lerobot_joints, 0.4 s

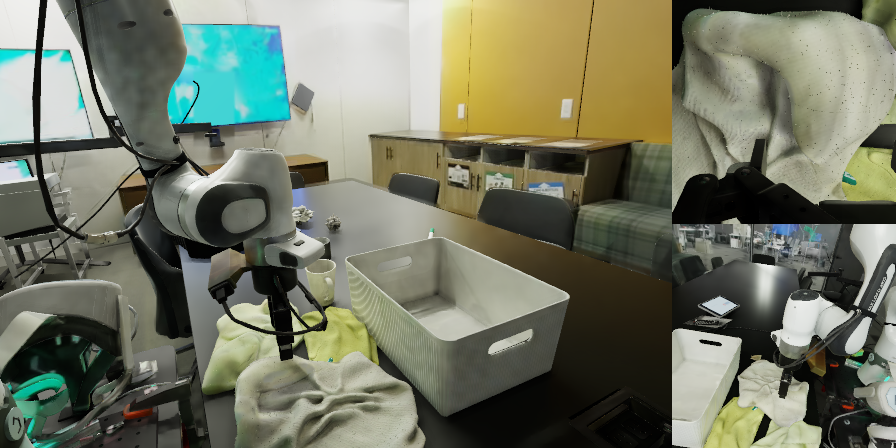R joints 9 9 9 -154 -8 164 33, 385 134 116, 0 0 -100, 14 99 0, 88. Camera 271 -438 517, 36 88 -30, 92 -39 -6
{"j1.pos": 8.8, "j2.pos": 9.0, "j3.pos": 8.9, "j4.pos": -154.5, "j5.pos": -8.4, "j6.pos": 164.1, "j7.pos": 33.2, "grip.pos": 100}

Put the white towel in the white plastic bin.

{"j1.pos": 11.8, "j2.pos": 18.3, "j3.pos": 4.3, "j4.pos": -152.8, "j5.pos": -13.8, "j6.pos": 171.4, "j7.pos": 37.2, "grip.pos": 100}
